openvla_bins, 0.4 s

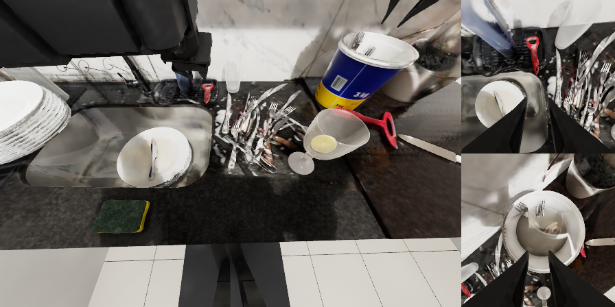R 400 -329 314, 22 21 95, 78 55 -30, 31. L -90 -216 356, 2 8 100, 100 7 -3, 36. Base. Camera 357, 1 -50 -87

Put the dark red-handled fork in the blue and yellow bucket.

done
